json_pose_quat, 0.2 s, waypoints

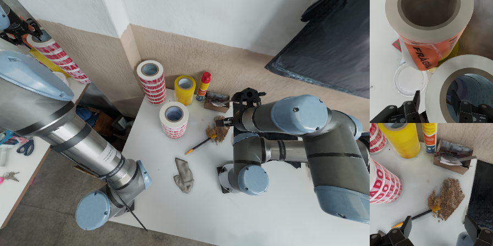R 249 -247 270, 34 0 -94, 0 -100 0, 87. L 764 622 304, 27 22 -94, 64 -77 0, 55. Camera 77 7 751, 37 -12 -92, -15 -99 7
{"right": {"position": [0.249, -0.247, 0.270], "rotation": [0.000, 0.985, -0.001, 0.172], "gripper": 0.087}, "left": {"position": [0.764, 0.622, 0.304], "rotation": [0.061, -0.925, -0.336, -0.166], "gripper": 0.055}}

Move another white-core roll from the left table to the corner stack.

{"left": {"position": [0.764, 0.622, 0.303], "rotation": [0.058, -0.926, -0.336, -0.163], "gripper": 0.014}}
